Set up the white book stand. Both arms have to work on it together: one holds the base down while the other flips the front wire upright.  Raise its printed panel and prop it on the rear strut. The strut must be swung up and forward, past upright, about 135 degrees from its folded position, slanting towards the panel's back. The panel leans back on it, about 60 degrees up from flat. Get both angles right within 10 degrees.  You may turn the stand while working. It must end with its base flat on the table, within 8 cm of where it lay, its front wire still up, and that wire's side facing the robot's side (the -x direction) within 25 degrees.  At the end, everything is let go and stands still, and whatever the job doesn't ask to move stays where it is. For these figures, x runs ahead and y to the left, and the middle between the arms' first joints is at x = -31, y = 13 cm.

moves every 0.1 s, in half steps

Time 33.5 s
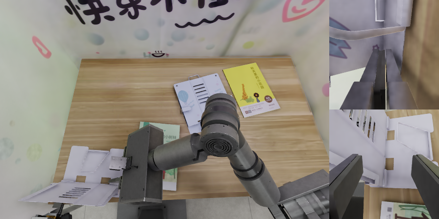C570 R476618248431571486501520598036e581614230 L426658235503531595498595469000e430594092

R534472448524504511500 L502504498
R509482432522504511500 L500504496
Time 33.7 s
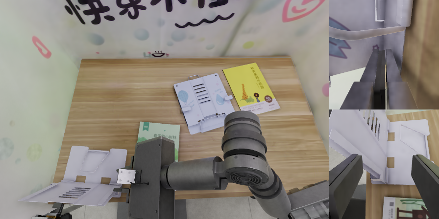C570 R479615243427568493502512599036e586617226 L426658235503531595498595469000e430594092

R497488438516502509500 L500504498
R496494450512500507500 L502504498
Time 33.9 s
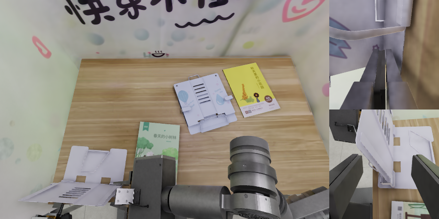C570 R478614237425566497502506600036e586620222 L426658235503531595498595469000e430594092

R497496476506500504500 L502504498
R500500492 L502504498
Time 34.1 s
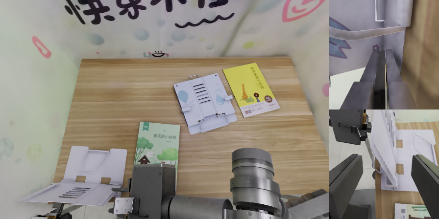C570 R478614235425566498502505600036e587621221 L426658235503531595498595469000e430594092

L502504498
L500504498
L500504498
L502504498
L502504498
L502504498
R496506494502502498508 L502504498
